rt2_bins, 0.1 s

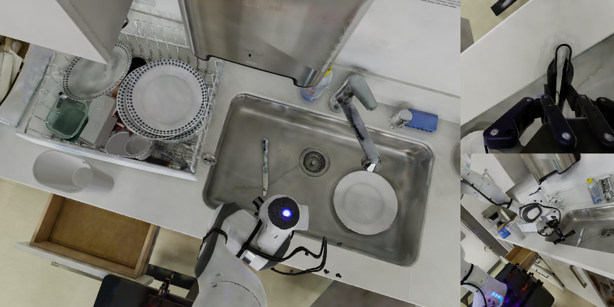R 508 -161 33, -2 0 -100, 57 82 -2, 29. Camera 465 -50 1077, 20 6 -98, 28 -96 0

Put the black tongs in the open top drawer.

0 117 147 129 128 128 137 255
